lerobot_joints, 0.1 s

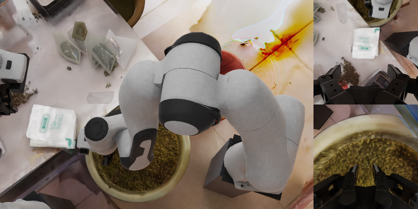R joints -2 34 10 -136 -29 168 -23, 179 71 378, 1 0 -100, 93 -37 1, 29. L joints 28 -43 17 -150 11 109 33, 313 256 763, -1 -2 -100, -95 30 1, 85. Camera -106 -25 1648, 31 -9 -95, -27 -96 0
{"right_j1.pos": -1.8, "right_j2.pos": 34.5, "right_j3.pos": 9.6, "right_j4.pos": -135.6, "right_j5.pos": -29.4, "right_j6.pos": 168.2, "right_j7.pos": -22.9, "right_grip.pos": 34, "left_j1.pos": 27.9, "left_j2.pos": -42.5, "left_j3.pos": 16.7, "left_j4.pos": -150.4, "left_j5.pos": 10.7, "left_j6.pos": 108.5, "left_j7.pos": 32.8, "left_grip.pos": 100}

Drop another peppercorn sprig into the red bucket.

{"right_j1.pos": -1.8, "right_j2.pos": 35.8, "right_j3.pos": 9.6, "right_j4.pos": -134.4, "right_j5.pos": -29.4, "right_j6.pos": 168.4, "right_j7.pos": -22.9, "right_grip.pos": 33, "left_j1.pos": 27.9, "left_j2.pos": -42.5, "left_j3.pos": 16.7, "left_j4.pos": -150.4, "left_j5.pos": 10.7, "left_j6.pos": 108.5, "left_j7.pos": 32.8, "left_grip.pos": 100}
